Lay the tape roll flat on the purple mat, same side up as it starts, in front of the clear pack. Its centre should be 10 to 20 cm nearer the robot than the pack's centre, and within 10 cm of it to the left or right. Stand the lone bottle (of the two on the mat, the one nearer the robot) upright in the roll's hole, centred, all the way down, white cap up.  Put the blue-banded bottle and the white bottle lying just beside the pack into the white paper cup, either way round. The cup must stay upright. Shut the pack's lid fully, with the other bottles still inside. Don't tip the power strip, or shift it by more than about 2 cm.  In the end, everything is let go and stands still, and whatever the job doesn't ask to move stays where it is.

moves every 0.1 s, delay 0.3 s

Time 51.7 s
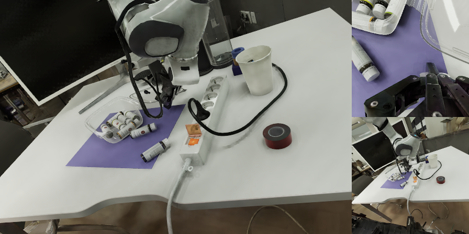C531 R455590411449580532555502583000e446455317

R504506505
R503504503
R502502501
hold
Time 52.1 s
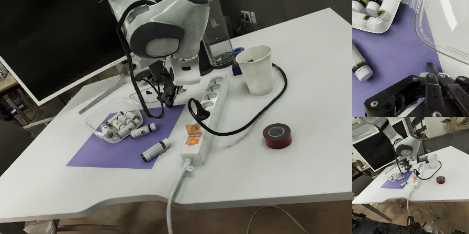C531 R457592413451581533556500583000e447456318

R500498499
R500498498
R499498498
R499498498
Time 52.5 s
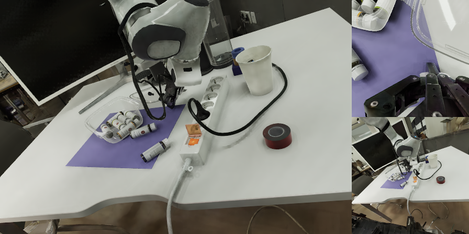C531 R457592413452581533556500583000e447457319

R499498498
R499498498
R499498498
R499498498
R495499502501501503500
R491500505503503506500
R487500509505502508500
R485501511506501510500
R486502511506500510500
R490501511505500509500
R494498511504500507500
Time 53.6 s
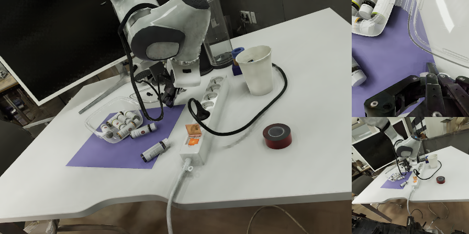C531 R455592415449578536558499582000e447458318

R496495510503500505500
R499486512503500504500
R501478513502500504500
R500468512502500504500
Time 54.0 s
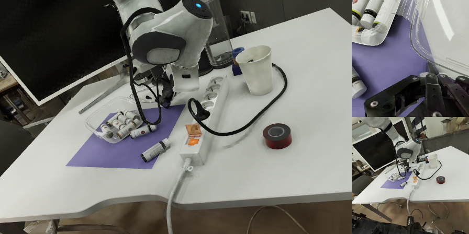C531 R453592417446575538558500582000e448459318

R498459510501501504500
R491453503500501503500
R484450495499501503500
R474454483498501503500
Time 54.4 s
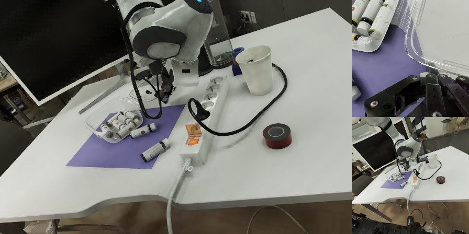C531 R453588420445573540557498582000e448458318

R466460472498501503500
R459468465496499501500
R456475461495497499500
R464482467496496498500
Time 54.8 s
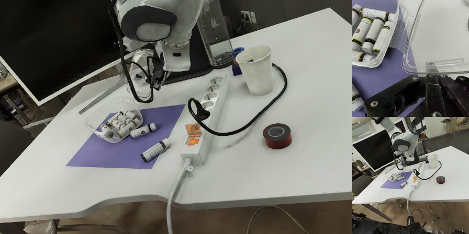C531 R449575421444572541557497582000e444450315

R464486470495492493500
R462488471494488489500
R469492476495488489500
R469496478494486486500
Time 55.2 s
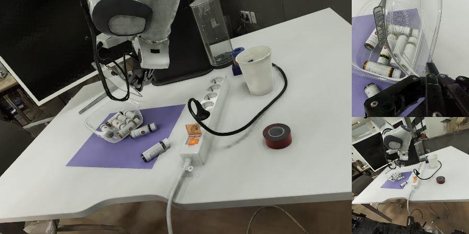C531 R439569414443573537554500584000e439441312

R472499479493484483500
R474503479492482480500
R474504481492482479500
R474504482493482478500
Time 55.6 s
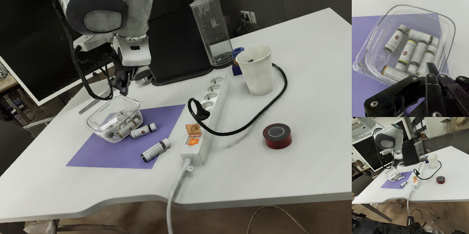C531 R429567410445579528542497591000e432435311

R475504483493482478500
R479505484494483479500
R482506485495485481500
R488506487496489484500
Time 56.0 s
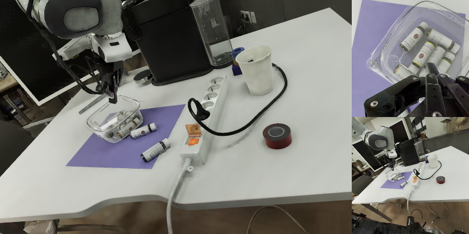C531 R419570405459591511520497598000e422432313

R492507489497492487500
R496510490497495490500
R499512492498496492500
R500512493498498494500
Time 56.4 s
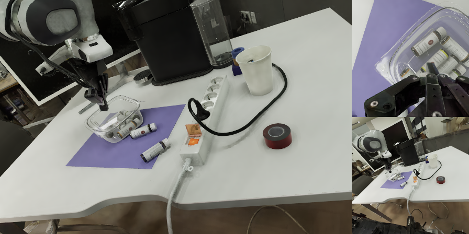C531 R413572403471596503506498600000e415430315

R501513496499499496500
R501514497499500497500
R501515499
R501516499
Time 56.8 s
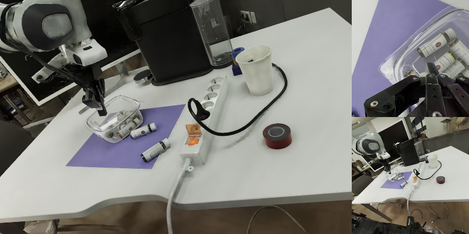C531 R411574401477597501501500600000e413430316

R501516500
R501514501
R501511501
R501508501
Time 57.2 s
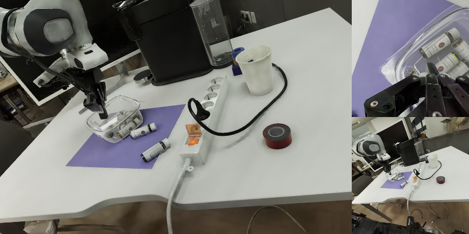C531 R411577400477597500500500600000e413431317

R501506502
R501505502
R501505502
R501505502
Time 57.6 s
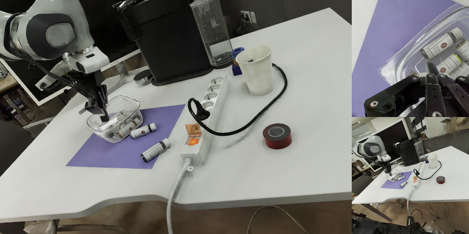C531 R411578400477597500501500600000e413432318

R500504502
R500503502
R500503502
R500503502
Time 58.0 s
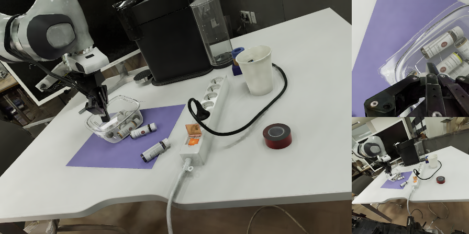C531 R411579400479598500500500600000e413432318

R500503502
R500503502
R500502502
R500502502
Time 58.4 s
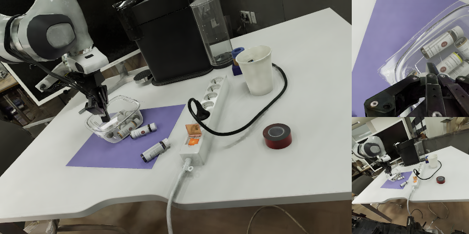C531 R411579400479598500501500600000e413432318

R500502502
R500502502
R500502502
R504488501
R507474500500499502500
R521473495500498506515
R534474489499496510515
R543476483499495513512
R546479482500494515515
R543483483500494516513
R538486486500493517513
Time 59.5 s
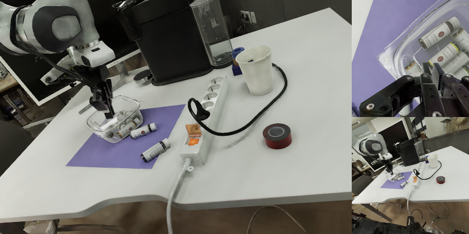C531 R418576401477597499500501600014e416432317

R535492489501493517518
R534497491501493518512
R533499493501493517509
R521513496502494514500
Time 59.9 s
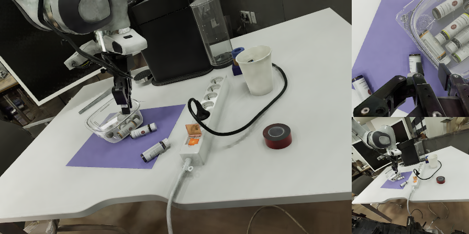C531 R434574395466594497497502600030e425433314

R508522500502496511500
R496525503502496509500
R487522504502497507500
R486516506503497505500
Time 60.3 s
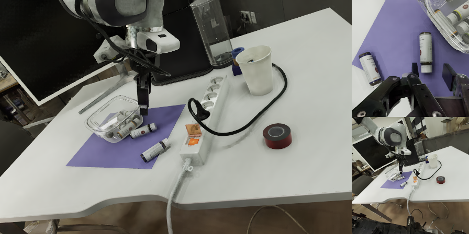C531 R446579391455589494492502600041e435440315

R488511507503498504500
R490503507503498503500
R491500507503499503500
R492498506504499502500
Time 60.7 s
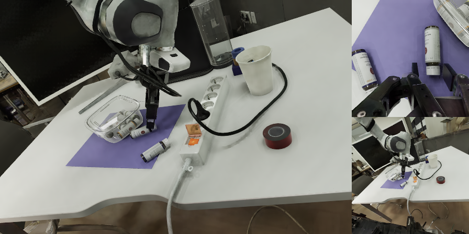C531 R444589390452588493491503600041e438446318

R493498506504499502500
R492498505504499502500
R491498504503499503500
R491499503503499503500
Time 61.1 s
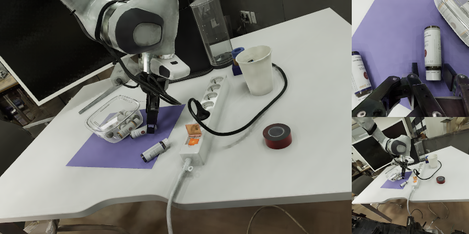C531 R443592390452587493491503600041e439449319

R492497503503499503500
R493496503503498502500
R493496503503498502500
R493496503503498502500
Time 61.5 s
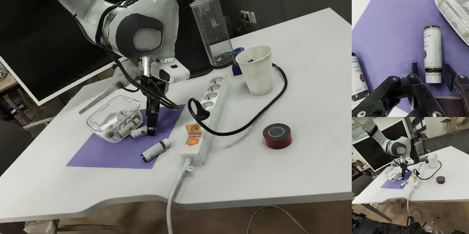C531 R442594391452587493491503600041e439450320

R493496503503499502500
R493496503503499502500
R494496502502499502500
R496496500
R499496499
R501496498
R502496497
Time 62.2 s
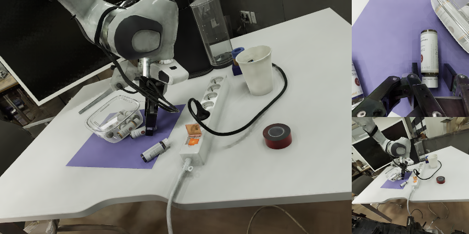C531 R440594392450587494490501599041e439450320

R502496497
R501496497
R501496497
R500496498
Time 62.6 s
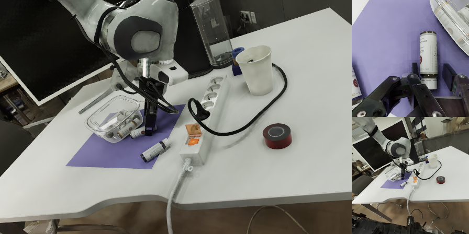C531 R440594392450587495490500599041e438450321

R499496498
R499496498
R498497498
R498498499
hold
